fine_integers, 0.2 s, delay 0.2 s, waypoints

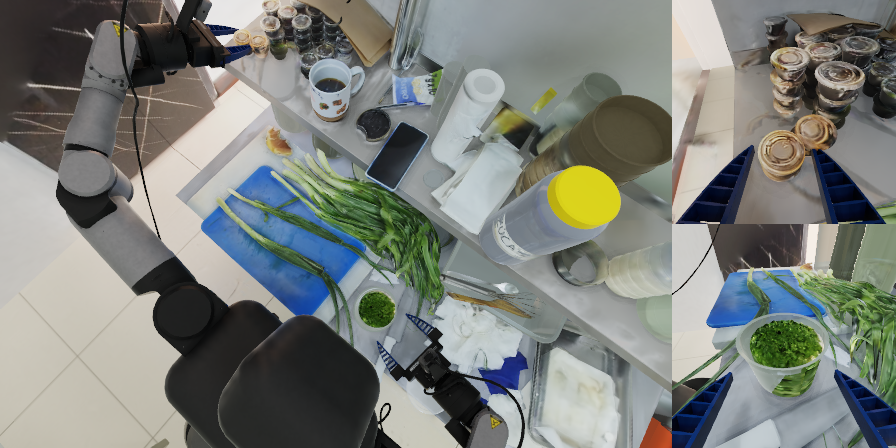R 240 -133 81, 16 94 -29, 99 -17 0, 102. L 511 583 386, 88 -20 -43, -22 -98 0, 57. Camera 139 -13 1014, 24 19 -95, 63 -78 0
23999,-13293,8063,-15689,-13205,-11604,10171,51092,58300,38595,25405,-2865,16124,5671

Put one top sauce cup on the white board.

23902,-13308,8041,-15672,-13212,-11611,10220,51100,58279,38548,25375,-2894,16108,3916
